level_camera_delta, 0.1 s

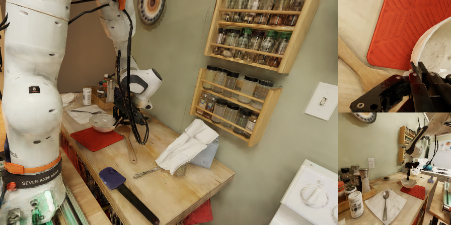R -186 455 840, -48 87 11, -85 -49 18, 7. Camera 522, 7 37 92, 98 -19 0

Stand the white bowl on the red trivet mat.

R492483457499487498493
